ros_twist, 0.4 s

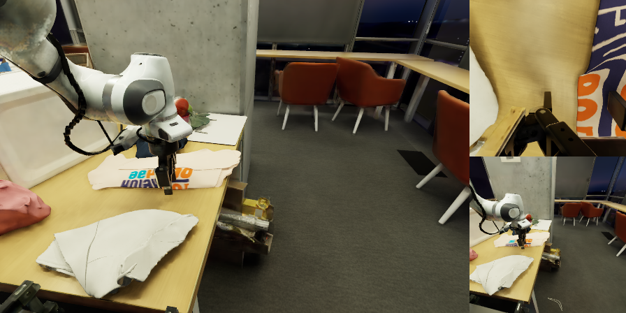R 686 39 22, -3 -1 -100, 96 28 -3, 61. Camera 199 -248 447, 83 17 -52, 21 -98 1

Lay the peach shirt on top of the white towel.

twist: {linear: {x: 0.001, y: 0.000, z: 0.002}, angular: {x: 0.00, y: -0.01, z: 0.00}}
gripper: {position: 0.001}
